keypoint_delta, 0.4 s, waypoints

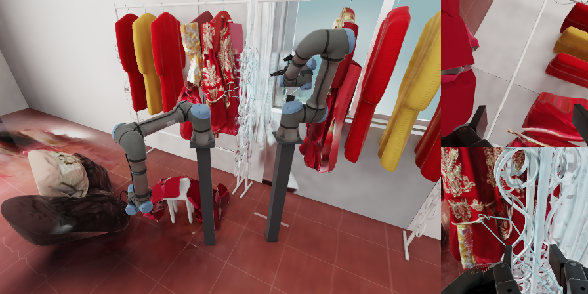R 395 401 1699, -63 36 69, 74 0 68, 39. L -568 1097 1272, 3 16 99, -36 -92 16, 86. Camera 1756, -1 52 85, 100 2 0

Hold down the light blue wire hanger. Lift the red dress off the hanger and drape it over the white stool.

R500500500503500503496500497 L502488498498497501500506498
